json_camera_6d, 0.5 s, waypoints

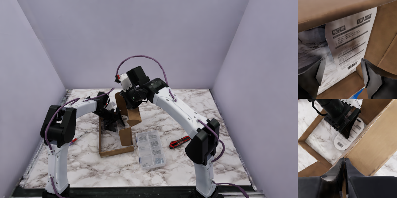R -101 33 738, -59 21 78, 58 -56 59, 0. L -188 171 925, 53 51 67, 81 -52 -25, 64. Camera 816, 2 -70 -71
{"right": {"position": [-0.101, 0.033, 0.738], "rotation": [-0.559, -0.803, -0.208, 0.585, -0.559, 0.588], "gripper": 0.000}, "left": {"position": [-0.188, 0.171, 0.925], "rotation": [-0.226, -0.683, 0.695, 0.815, -0.524, -0.250], "gripper": 0.064}}

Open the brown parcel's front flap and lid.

{"right": {"position": [-0.033, 0.027, 0.760], "rotation": [-0.544, -0.805, -0.237, 0.584, -0.566, 0.583], "gripper": 0.000}, "left": {"position": [-0.188, 0.174, 0.930], "rotation": [-0.221, -0.683, 0.696, 0.820, -0.517, -0.246], "gripper": 0.064}}
